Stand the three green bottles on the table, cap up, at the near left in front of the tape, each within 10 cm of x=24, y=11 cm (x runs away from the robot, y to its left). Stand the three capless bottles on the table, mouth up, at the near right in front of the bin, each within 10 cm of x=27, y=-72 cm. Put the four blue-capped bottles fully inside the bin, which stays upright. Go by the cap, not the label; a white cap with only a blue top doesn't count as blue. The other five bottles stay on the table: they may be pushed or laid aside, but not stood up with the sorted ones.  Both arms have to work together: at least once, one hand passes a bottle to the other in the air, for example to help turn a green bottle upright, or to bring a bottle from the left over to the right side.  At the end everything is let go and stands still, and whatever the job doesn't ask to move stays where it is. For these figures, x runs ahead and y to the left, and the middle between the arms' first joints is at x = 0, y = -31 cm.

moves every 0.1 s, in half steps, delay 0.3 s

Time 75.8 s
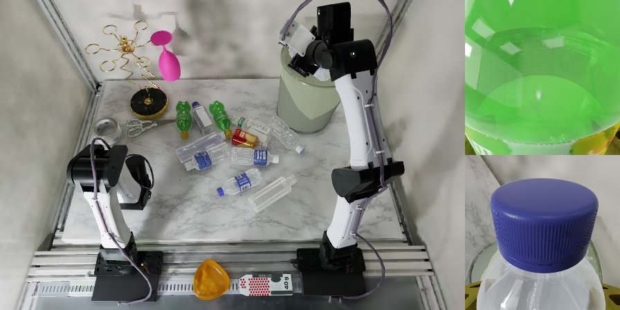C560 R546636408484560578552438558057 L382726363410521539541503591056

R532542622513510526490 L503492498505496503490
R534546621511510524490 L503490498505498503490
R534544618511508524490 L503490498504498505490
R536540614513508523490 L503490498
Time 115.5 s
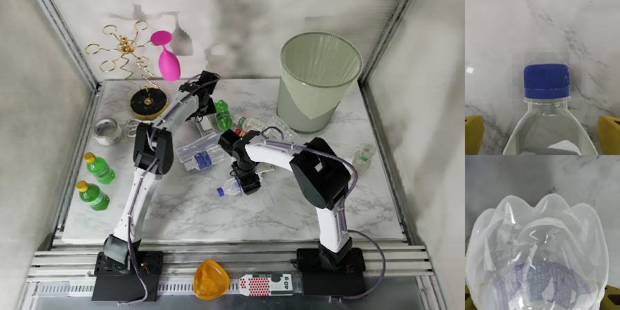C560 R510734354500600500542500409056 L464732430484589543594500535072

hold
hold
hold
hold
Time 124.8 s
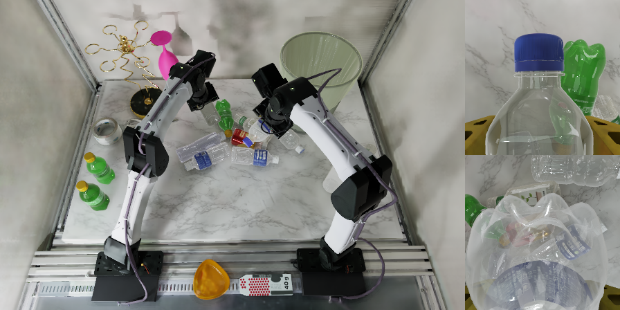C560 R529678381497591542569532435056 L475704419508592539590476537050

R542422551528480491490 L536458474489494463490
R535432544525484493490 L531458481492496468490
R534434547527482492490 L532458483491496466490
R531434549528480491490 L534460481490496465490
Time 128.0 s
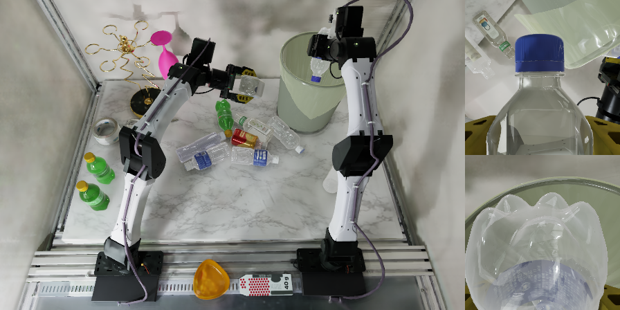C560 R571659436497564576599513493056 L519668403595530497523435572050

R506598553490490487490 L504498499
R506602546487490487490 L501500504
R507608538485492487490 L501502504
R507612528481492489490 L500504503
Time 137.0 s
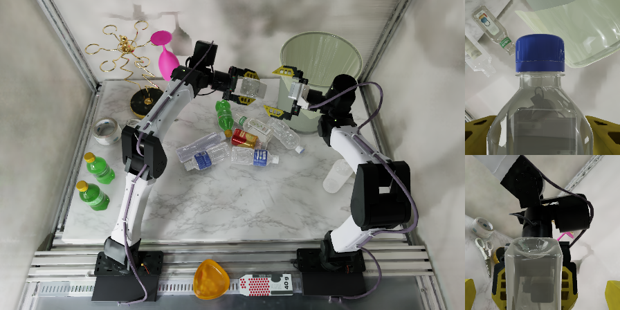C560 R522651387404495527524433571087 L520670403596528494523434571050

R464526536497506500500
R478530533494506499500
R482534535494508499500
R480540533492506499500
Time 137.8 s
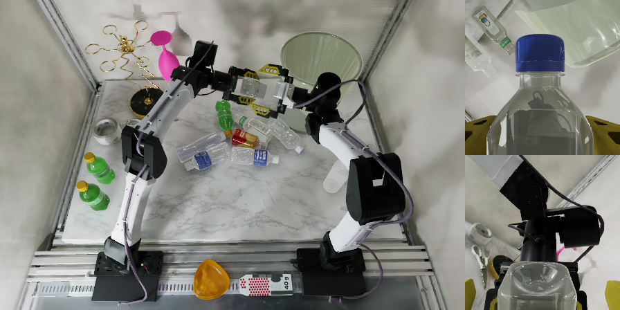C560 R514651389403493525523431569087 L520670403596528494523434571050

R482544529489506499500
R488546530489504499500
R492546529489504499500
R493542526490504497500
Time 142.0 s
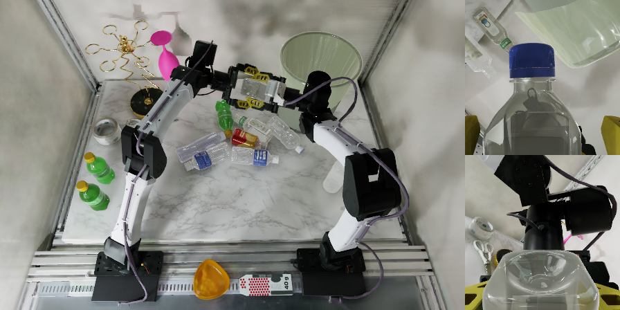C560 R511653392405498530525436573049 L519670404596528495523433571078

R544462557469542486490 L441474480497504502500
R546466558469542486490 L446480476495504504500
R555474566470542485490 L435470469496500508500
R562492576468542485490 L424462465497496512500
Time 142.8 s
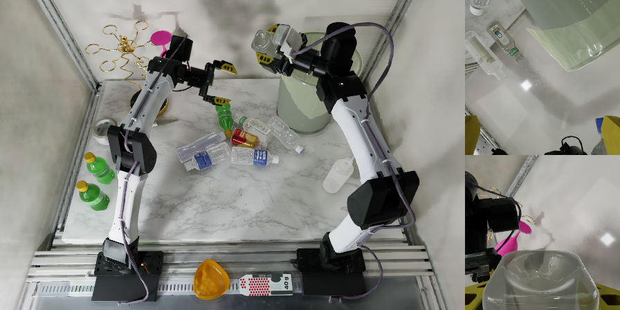C560 R518621401417505556543442569049 L501670407594534499524436573078

R582578588465536484490 L415456437501486530500
R582582585466534486490 L415464437500486533500
R580588582467532488490 L412474437498486532500
R579590578470530488490 L412484437494484535500
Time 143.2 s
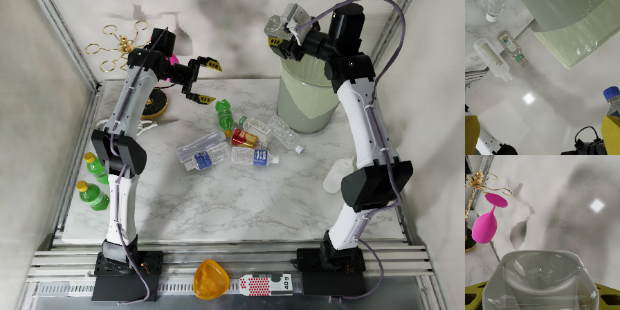C560 R528621413428516568552448567049 L489663402590544506526437573078

R578592574471530489490 L409486436496484534500
R577590572474528490490 L408490435495486532500
R578588571474528490490 L410492434495486532500
R577588569475528491490 L411496435496486531500
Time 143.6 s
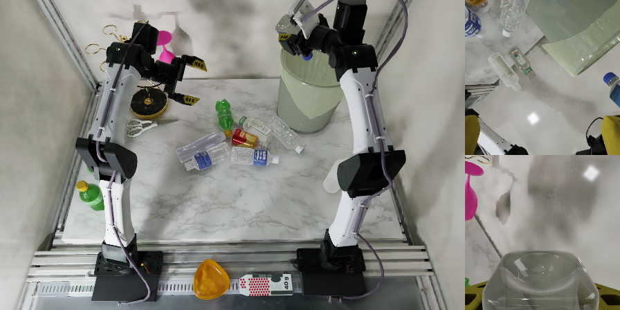C560 R537628423438526574559454566049 L478658397582556515529438573078

R577592566474528493490 L413500431496486531500
R577596562474528493490 L413500431498486530500
R577598562473528495490 L413498431501486530500
R577600559473528495490 L414500430501486530500
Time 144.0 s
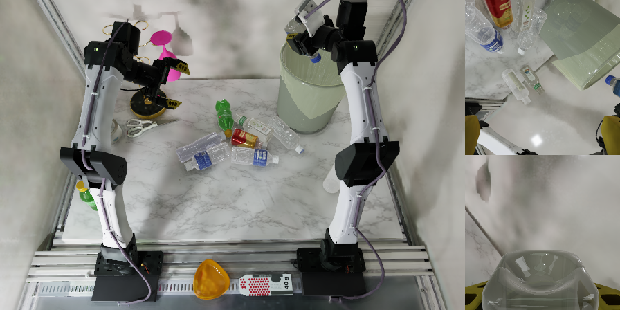C560 R545636432448534578565457562049 L466656391572566522531441575078

R576604555473528495490 L416506429502486529500
R574608552472528494490 L417508430502486529500
R569614545471530492490 L418510432504486528500
R563616542471530492490 L419508436508486527500
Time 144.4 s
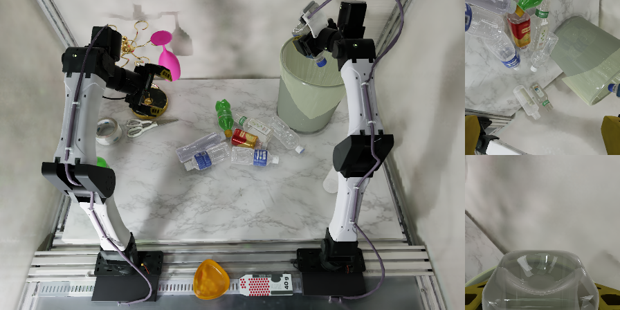C560 R553645440457541580571461559049 L454655384561573530532443576078

R557624534468530492490 L421512438511484527500
R552626530468530492490 L423512441514484527500
R545628525468530492490 L425510447517484528500
R539630520467528490490 L425510450518484529500
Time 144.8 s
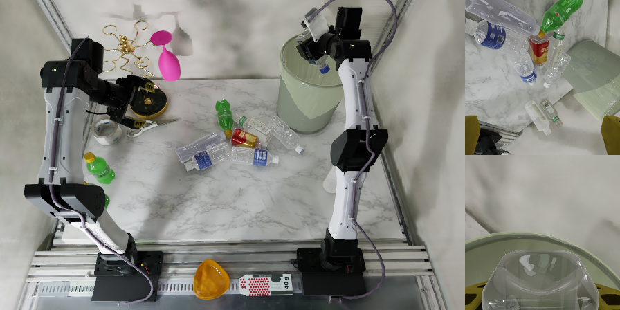C560 R559657446466550580576465554049 L442656375550579535532446578078

R535636516467526490490 L425512450518484529500
R531646514464524490490 L426514448519482528500
R523648507464520493490 L426516448521482530500
R517650502464516493490 L431516450521482530500
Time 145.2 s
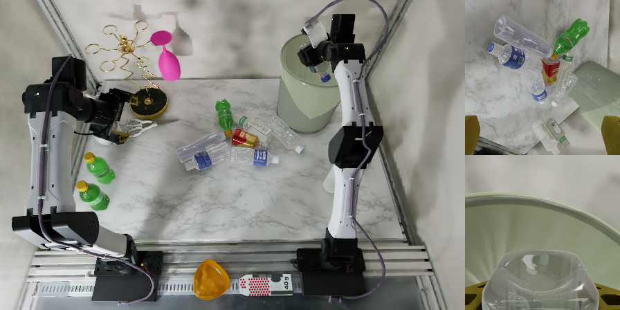C560 R564669449477558578582468548049 L432658366537582544531444577078

R513624497469512493490 L448510470516488523500
R512612493472508494490 L452508474513490523500
R511604491472506494490 L454510477512490521500
R509604493473506495490 L455516472510488520500
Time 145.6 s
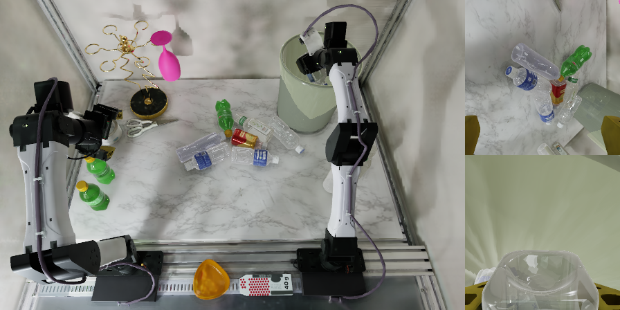C560 R566682450484566573585471545049 L422661357524581554529441575078

R509600493475504494490 L463510473509492518500
R508590491476504496490 L470504478511492517500
R508582491478502494490 L472506484510494515500
R507584489478502494490 L474510483505494513500
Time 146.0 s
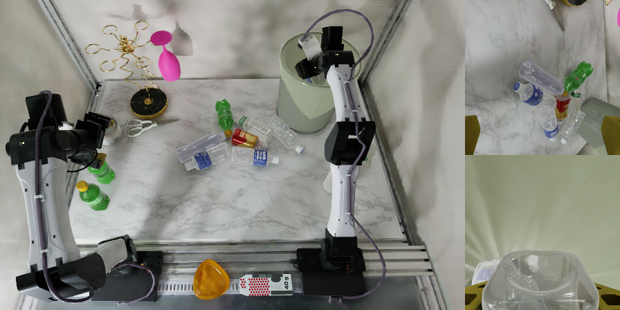C560 R567688450486570570585473545049 L417663353515580559529440574078

R508582491478502494490 L475506484505494513500
R507576492481502495490 L476506486505494513500
R507574492481502495490 L475508484505494513500
R507570492482502496490 L476506486507494512500
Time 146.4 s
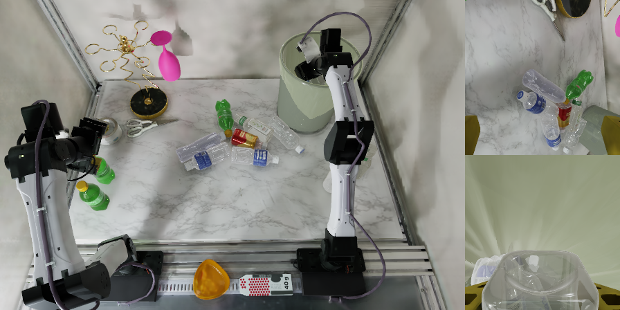C560 R567691450486572568585474545049 L414663351510578562530438573078

R507568492482502496490 L481504489506496511500
R507566492483502495490 L487502493505498509500
R507564492483502495490 L489502496502498509500
R507564492483502495490 L489504496501498507500
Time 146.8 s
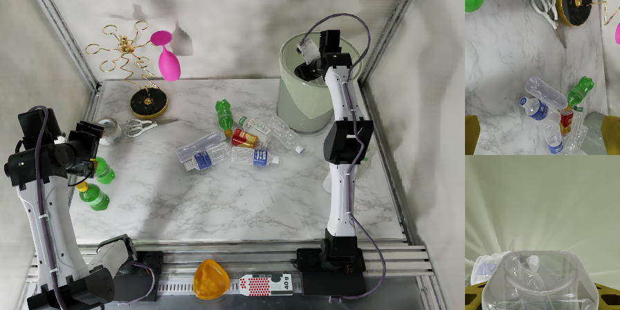C560 R567693450486573567585475545049 L412664349506577563529438573078

R507564492483502495490 L489504496501498507500
R507558492483502495490 L491504495502498506500
R504540492488502497490 L492502496
R503514495 L495500497
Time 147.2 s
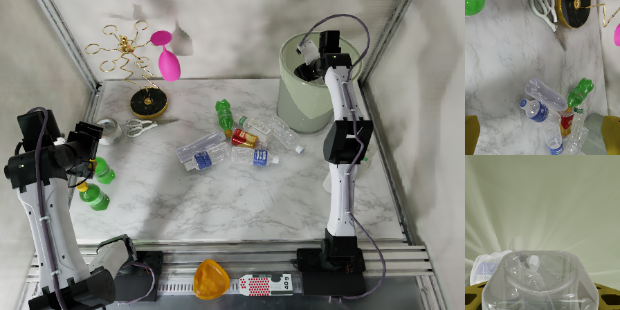C560 R567695450486574566586475546049 L411664349505577564530438572078

R499496496 L497498500
R498496497
R497494500
R497494500
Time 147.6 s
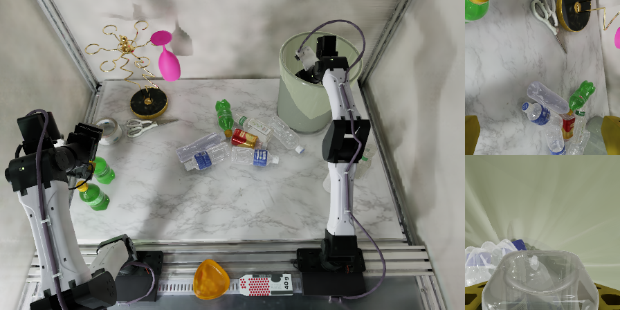C560 R568702449489578561586476546049 L410664348503576565531438572078

R497494500
R497496502
R498498504
R498498504
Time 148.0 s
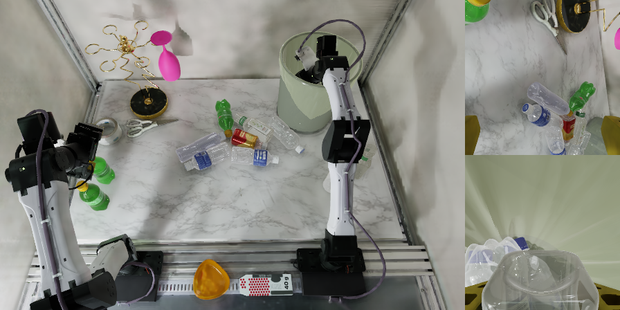C560 R568702448489579560586477546049 L410664348502576565531438572078

R500498503
R500498503
R500498503
R500498503
R498498504
R500498503
R500496503
hold
R498494501
R498496501
R500496500503498500517
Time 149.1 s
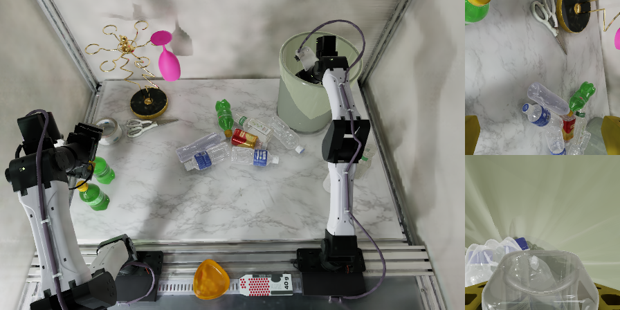C560 R568702448489579560586477546049 L410664348502576565531438572078

R500496500502498499517
R500494500500498500516
R500480500
R502482499
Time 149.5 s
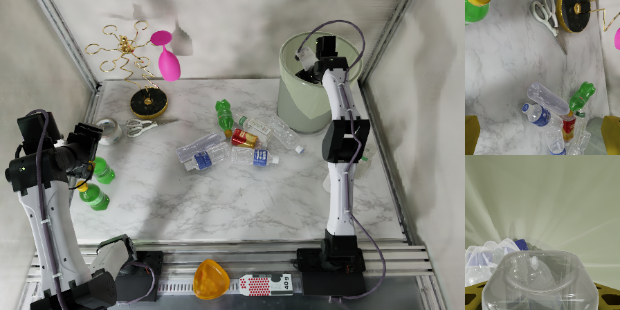C560 R568703449489579560586477546057 L410664348502576565531438572078

R502496496
R503500495
R503500495
R503478498504502499500
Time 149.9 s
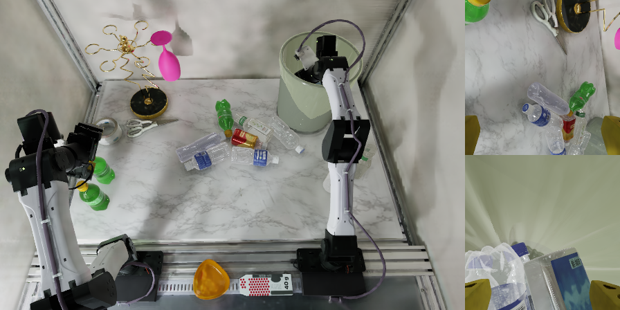C560 R568701449488578562586476546066 L410664348502576565531438572078

R503458500510502500500
R502430503516502500500
R502400503524502501500
R502368503531502504500
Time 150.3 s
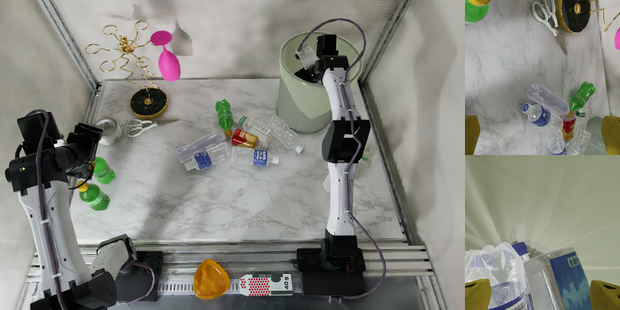C560 R568700449488578562585476546066 L410664348502576565531438572078

R501338502538502506500
R500326500540502509500
R499326498541502514500
R492330493541502516500
R487330487540502519500
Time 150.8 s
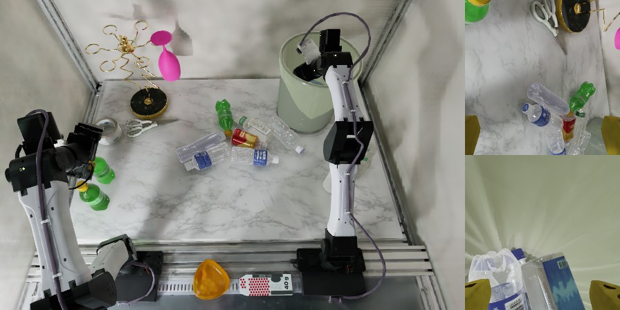C560 R567690449487573567585474545066 L410664348502576565531438572078

R473334475536502520500
R460346468532502521500
R448376462524500517500
R434402461518498516500
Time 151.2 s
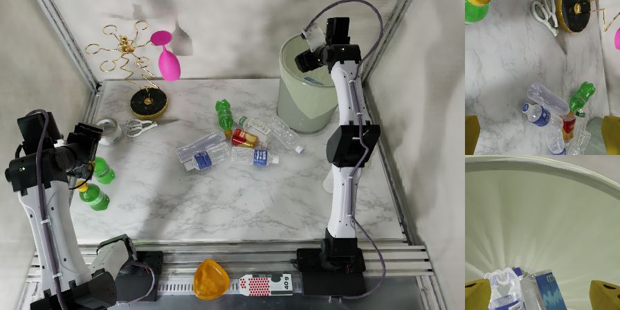C560 R565671447483563576586473542066 L410664348502576565531438572078

R422426459513496513500
R422436459509498511500
R425446462506500508500
R429456462504504505500
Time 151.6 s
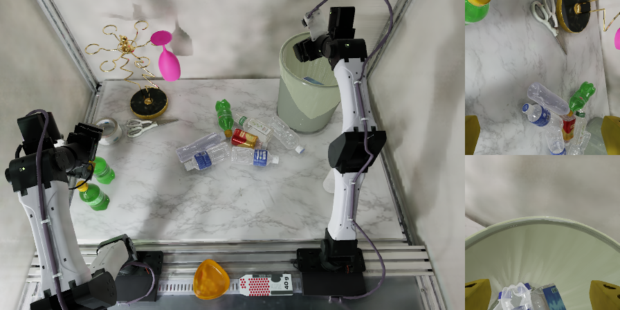C560 R560657443479555581588474540066 L410664348502576565531438572078

R434470458500506500500
R437476455498506497500
R443486456493508495500
R445498459492508493500
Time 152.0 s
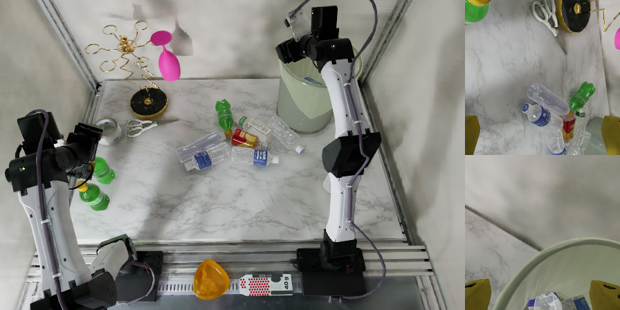C560 R543653437471555579586478547066 L410664348502576565531438572078

R448504462491510492500
R448518467490510490500
R453534473486508488500
R457558481482508486500
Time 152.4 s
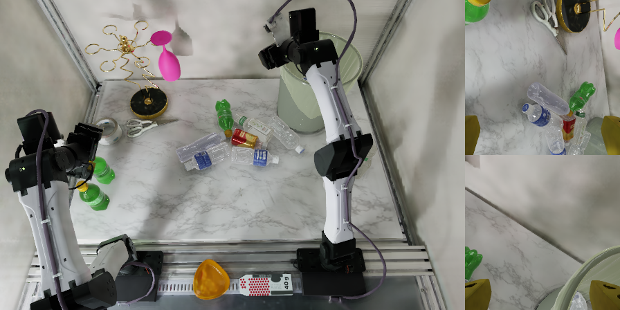C560 R530654430470559575583477551066 L410664348502576565531438572078

R464582490478508484500
R468604492475506484500
R471608492474504483500
R474606493475502484500
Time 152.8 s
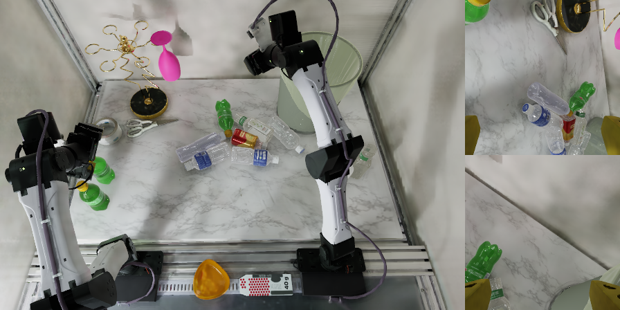C560 R519655424471564572581476554066 L410664348502576565531438572078

R476614496474500483500
R478616494472498484500
R482616494473494485500
R484612492473490485500
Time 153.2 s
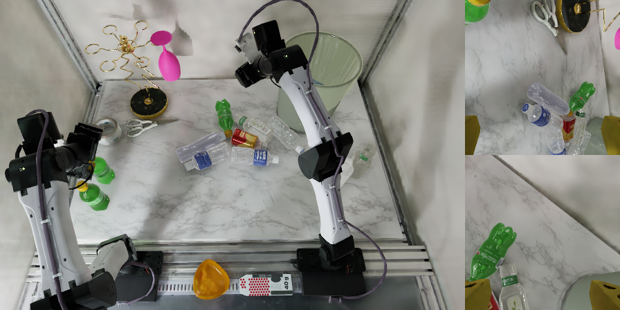C560 R514665422473572564578477558066 L410664348502576565531438572078

R487610493475486487500
R485620491473480488500
R487622490473478491500
R493620488473476491500
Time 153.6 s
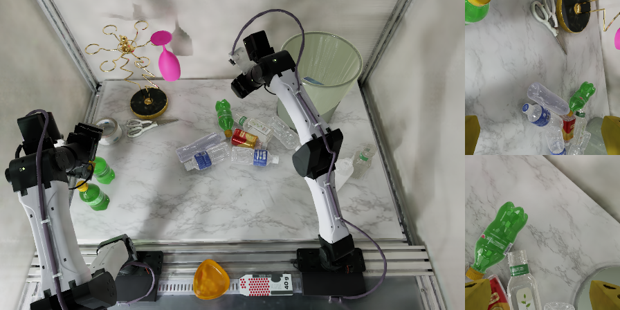C560 R511681421476581553574480564066 L410664348502576565531438572078

R498598491478482494500
R501596492478482494500
R507592492478484494500
R512590496481486495500
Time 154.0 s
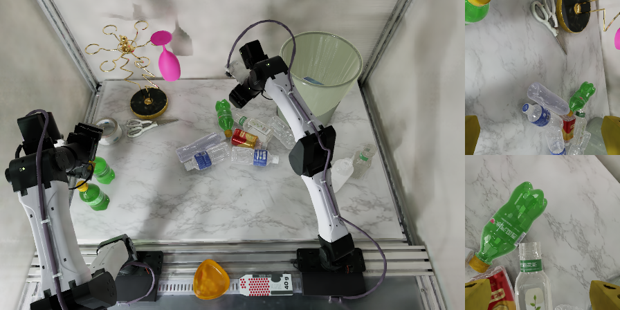C560 R508693419473587542566485574066 L410664348502576565531438572078

R515580496481490495500
R515568496483492495500
R512562496485494497500
R512556496488494497500
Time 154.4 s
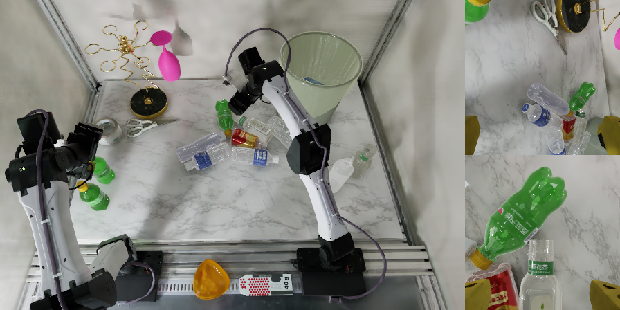C560 R507702418471589534559489580066 L410664348502576565531438572078

R512550496488494497500
R515550496488496497500
R515556496486496495500
R515556496486496495500
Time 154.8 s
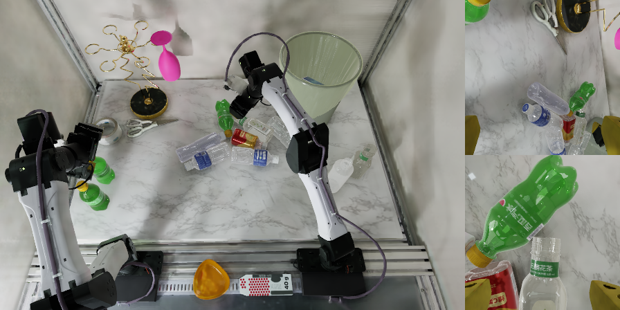C560 R507707418470591529556492583066 L410664348502576565531438572078

R515548496488498497500
R515538496490500497500
R515530496492500499500
R515530496492502499500
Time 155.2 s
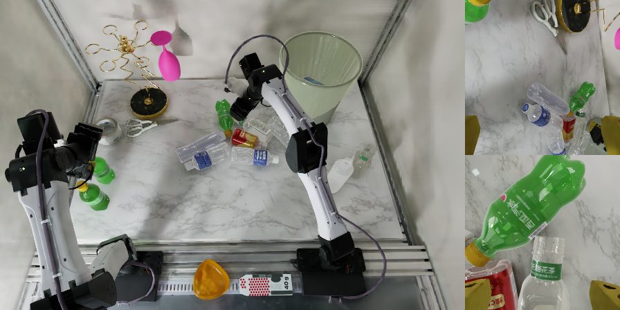C560 R507710417469592526553494585066 L410664348502576565531438572078

R515530496490502497500
R514528499492502496500
R512524499493502498500
R508522497493502498500
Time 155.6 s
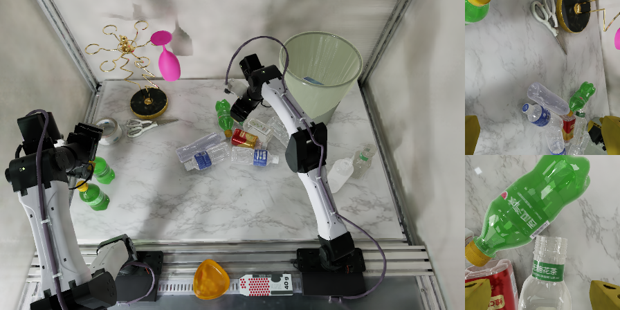C560 R507711417469592525552495585066 L410664348502576565531438572078

R505514496
R501510494
R499506496
hold
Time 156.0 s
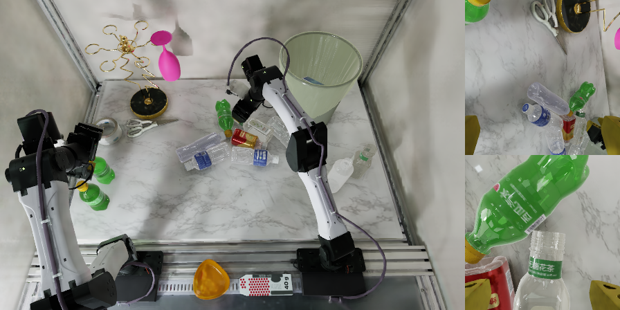C560 R508713417470592524553496585066 L410664348502576565531438572078

hold
R497492502
R498490504
R498494504
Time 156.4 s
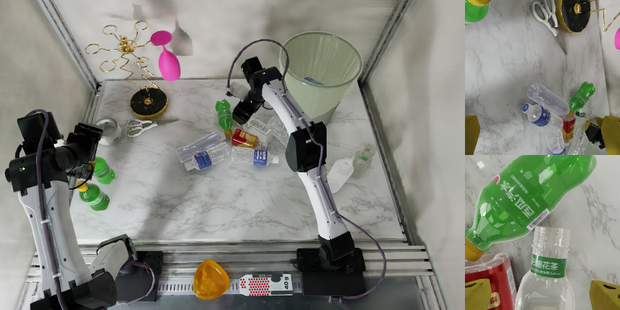C560 R509716416471593521553497585066 L410664348502576565531438572078

hold
hold
hold
R501516507501506502484
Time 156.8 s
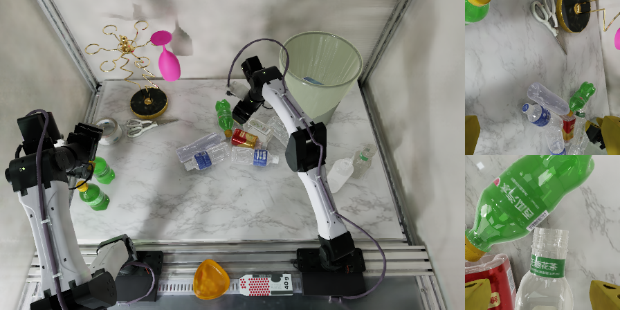C560 R509715417471593522553497585066 L410664348502576565531438572078

R501536514501512502484
R502556519501516502491
R500550526504516502500
R499530528510514503500
R498526530508510501500
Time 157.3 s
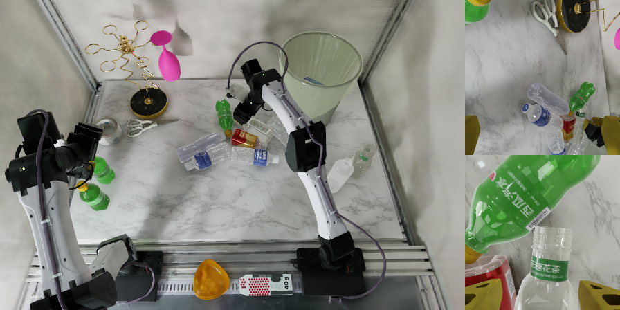C560 R509719416471594520555499584050 L410664348502576565531438572078

R500534523504508499500
R499532521503508498500
R500530520503506498500
R498520520506506498500
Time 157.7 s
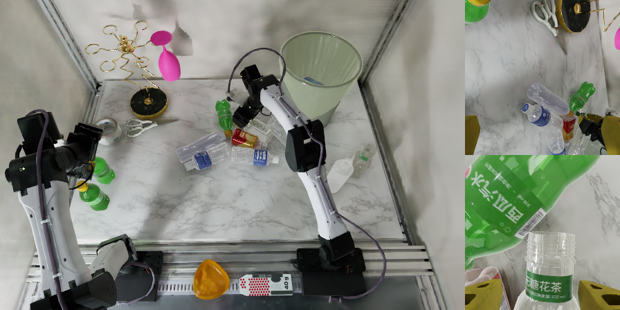C560 R508725418471594521558500581050 L410664348502576565531438572078

R498514520506504498500
R496512521506504498500
R496518518505502496500
R500518513
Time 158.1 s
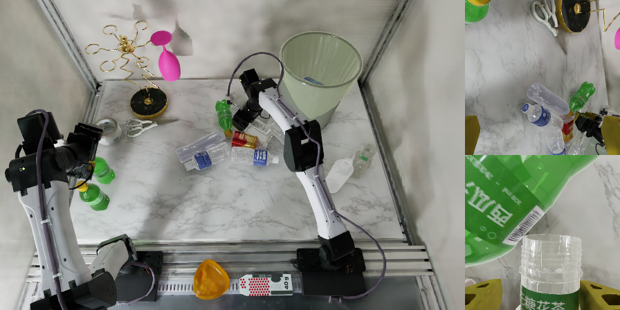C560 R508730418472594519559502581050 L410664348502576565531438572078

R501512507
R502504509
R502500509505502496500
R502500509505502496500
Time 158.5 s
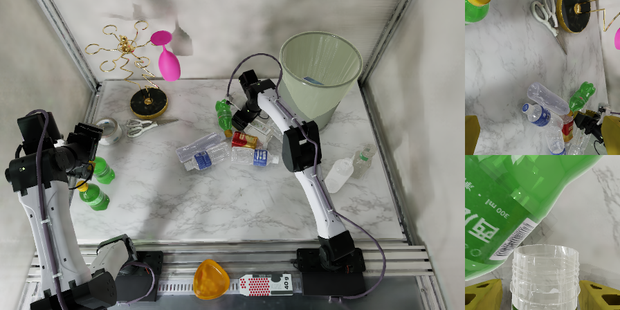C560 R508733419472594519559501581050 L410664348502576565531438572078

R501500507
R501500507
R503500508505504496500
R503502508
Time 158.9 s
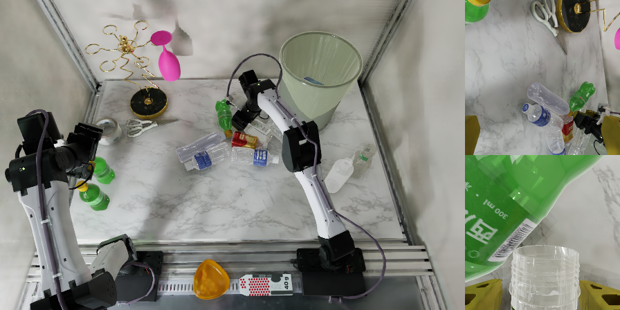C560 R508733419472594519559501581050 L410664348502576565531438572078

R502502506
R501502504
hold
hold
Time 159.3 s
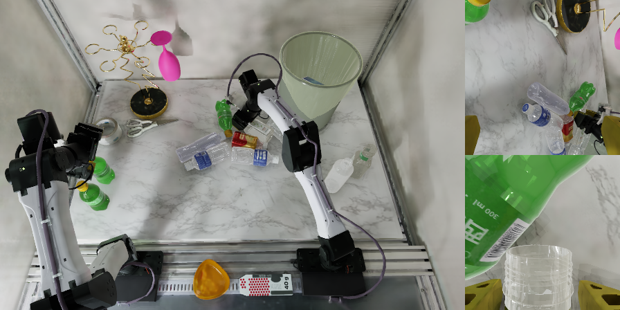C560 R508733420474594521560499580050 L410664348502576565531438572078

R500504497
R502504496
R502502496
R499496498
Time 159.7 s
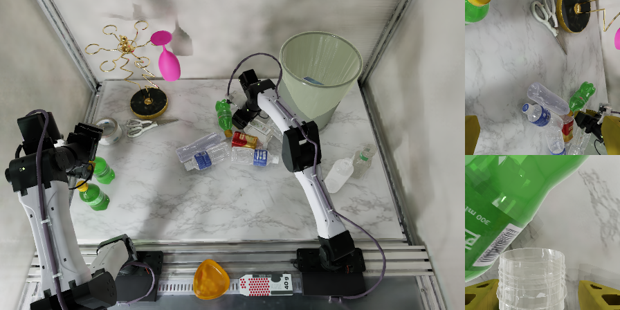C560 R508733421474594522561498579050 L410664348502576565531438572078

R497494500
R498492501
R500494500
R500494500
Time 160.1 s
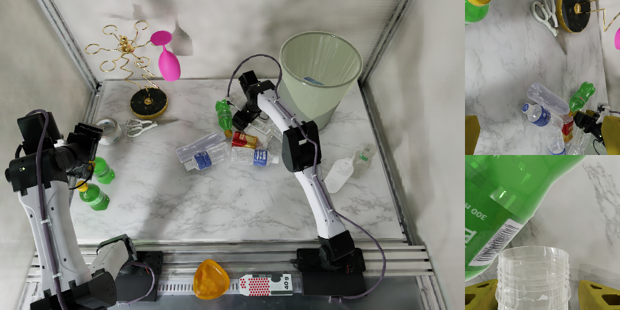C560 R509734421474594521561499579050 L410664348502576565531438572078

R497494500
R500494500
R500494500
R500494500
R498494501
R498494501
R498494501
R498494501500498500460
R498494501500498500460
R498494501501498502466
R500498497498498501467
R500500497497498500467
R499500496
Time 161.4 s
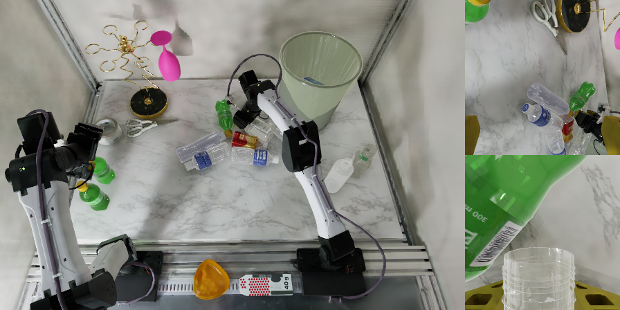C560 R508733421474594522561498579034 L410664348502576565531438572078

R498500497
R501512494
R502516493
R501516494
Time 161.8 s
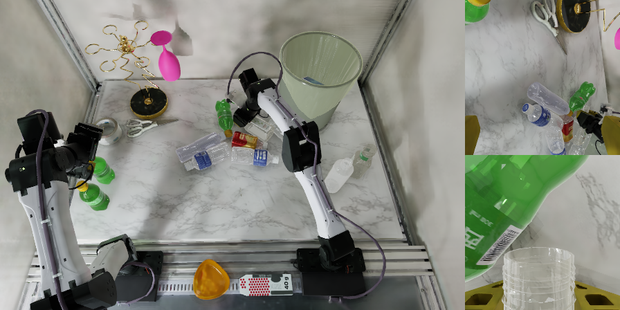C560 R508731422474594523561498579034 L410664348502576565531438572078

R498514497
R498512497
R499508498
hold
